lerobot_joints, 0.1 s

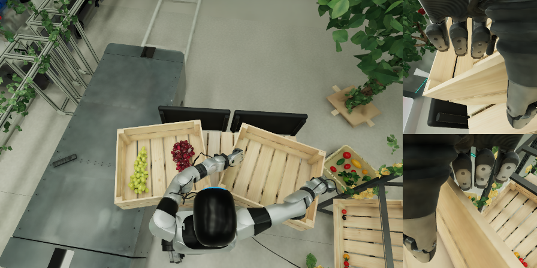R joints -65 -89 120 54 45 8 8, 185 -533 380, -3 6 -100, -50 87 6, 79, tips -2 -47 139, -1 -150 137, 14 -82 88, 27 -83 81, 44 -87 80. L joints -76 -9 -72 56 84 -13 4, 353 -145 383, 57 11 -81, 4 -99 -11, 78, tips 0 49 140, -3 150 136, 12 85 87, 24 86 79, 40 92 76. Camera -87 26 1422, 48 -2 -88, -2 -100 1
{"right_j1.pos": -64.9, "right_j2.pos": -88.7, "right_j3.pos": 120.1, "right_j4.pos": 54.2, "right_j5.pos": 44.6, "right_j6.pos": 7.8, "right_j7.pos": 8.1, "right_grip.pos": 96, "right_thumb_x.pos": -2.2, "right_thumb_y.pos": -46.8, "right_thumb_z.pos": 138.7, "right_index_x.pos": -1.2, "right_index_y.pos": -150.2, "right_index_z.pos": 136.8, "right_middle_x.pos": 14.4, "right_middle_y.pos": -82.0, "right_middle_z.pos": 87.6, "right_ring_x.pos": 27.2, "right_ring_y.pos": -83.3, "right_ring_z.pos": 81.5, "right_little_x.pos": 44.3, "right_little_y.pos": -87.5, "right_little_z.pos": 79.6, "left_j1.pos": -75.8, "left_j2.pos": -9.0, "left_j3.pos": -71.7, "left_j4.pos": 56.4, "left_j5.pos": 84.3, "left_j6.pos": -12.7, "left_j7.pos": 4.1, "left_grip.pos": 92, "left_thumb_x.pos": 0.3, "left_thumb_y.pos": 49.5, "left_thumb_z.pos": 139.7, "left_index_x.pos": -2.8, "left_index_y.pos": 149.7, "left_index_z.pos": 136.5, "left_middle_x.pos": 11.9, "left_middle_y.pos": 84.6, "left_middle_z.pos": 86.7, "left_ring_x.pos": 24.4, "left_ring_y.pos": 86.2, "left_ring_z.pos": 79.3, "left_little_x.pos": 40.3, "left_little_y.pos": 91.6, "left_little_z.pos": 76.4}

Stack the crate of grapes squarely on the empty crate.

{"right_j1.pos": -69.6, "right_j2.pos": -91.3, "right_j3.pos": 120.7, "right_j4.pos": 50.7, "right_j5.pos": 41.5, "right_j6.pos": 10.6, "right_j7.pos": 9.1, "right_grip.pos": 100, "right_thumb_x.pos": -2.1, "right_thumb_y.pos": -47.1, "right_thumb_z.pos": 138.8, "right_index_x.pos": -1.1, "right_index_y.pos": -149.9, "right_index_z.pos": 137.0, "right_middle_x.pos": 14.4, "right_middle_y.pos": -82.0, "right_middle_z.pos": 87.6, "right_ring_x.pos": 27.2, "right_ring_y.pos": -83.3, "right_ring_z.pos": 81.5, "right_little_x.pos": 44.3, "right_little_y.pos": -87.5, "right_little_z.pos": 79.6, "left_j1.pos": -76.7, "left_j2.pos": -6.6, "left_j3.pos": -70.7, "left_j4.pos": 52.0, "left_j5.pos": 83.4, "left_j6.pos": -14.1, "left_j7.pos": 1.5, "left_grip.pos": 96, "left_thumb_x.pos": 0.5, "left_thumb_y.pos": 50.0, "left_thumb_z.pos": 139.8, "left_index_x.pos": -2.5, "left_index_y.pos": 149.1, "left_index_z.pos": 136.7, "left_middle_x.pos": 11.9, "left_middle_y.pos": 84.6, "left_middle_z.pos": 86.7, "left_ring_x.pos": 24.4, "left_ring_y.pos": 86.2, "left_ring_z.pos": 79.2, "left_little_x.pos": 40.3, "left_little_y.pos": 91.6, "left_little_z.pos": 76.4}
